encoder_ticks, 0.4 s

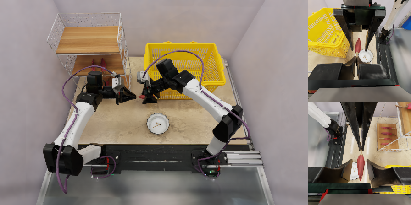R joints 43 98 97 -45 -44 -35, 249 65 262, -11 85 -52, 99 11 -2, 51. L joints -8 66 57 -24 70 31, 251 113 270, 15 -97 -19, -99 -16 2, 4. Camera -162 17 957, 48 -1 -88, 0 -100 1
2534,3165,3157,1538,1548,1652,51,1957,2797,2694,1771,2842,2404,4

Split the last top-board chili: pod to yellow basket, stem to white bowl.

2536,3162,3152,1549,1567,1664,52,1957,2797,2694,1771,2842,2404,2
